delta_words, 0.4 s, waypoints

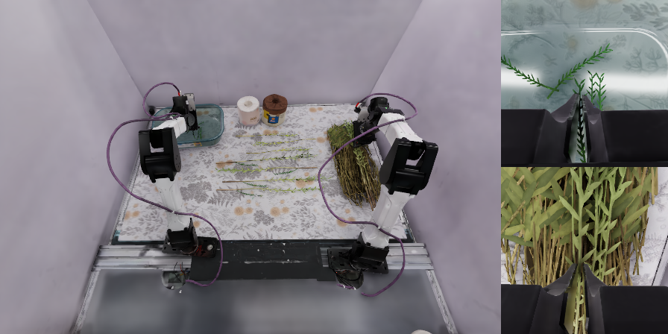R 447 790 586, -2 92 40, 100 0 3, 7. L -297 795 716, -6 68 73, 100 1 7, 5. Camera 850, -2 86 52, 100 3 0

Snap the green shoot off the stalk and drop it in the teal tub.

R right 0 close 7 L right 3 up 4 away 5 tipaway 2 cw 1 tipright 1 close 5
